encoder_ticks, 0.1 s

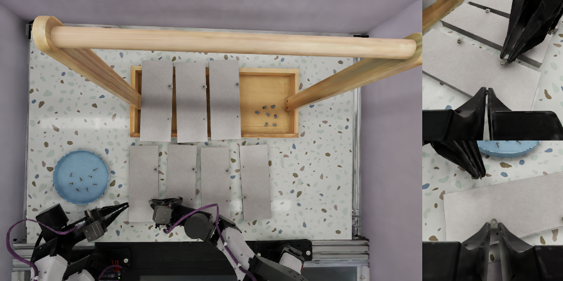R joints 61 113 37 61 -13 -4, 185 121 47, 24 94 -25, 97 -25 0, 9. L joints 24 70 15 -28 79 80, 183 210 62, 42 -89 -19, -90 -44 5, 4. Camera 378 -20 900, 1 -6 -100, -2 -100 5
2748,3329,2467,2743,1896,2006,9,2325,2841,2213,1729,2946,2962,4

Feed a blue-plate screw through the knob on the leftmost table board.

2736,3319,2440,2758,1890,2010,4,2244,2917,2267,1731,2944,2987,0
